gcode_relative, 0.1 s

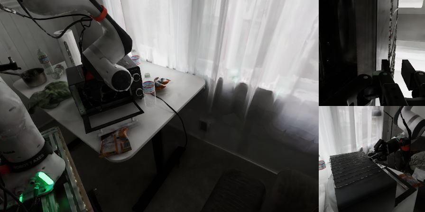R 388 254 229, 15 94 -30, 5 29 95, 22. Camera 149 -575 627, 42 66 -62, 81 -58 -7

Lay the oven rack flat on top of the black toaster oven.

G91 G1 X-0.9 Y-2.3 Z-0.3 A-3.9 B0.5 C0.0 S22.3
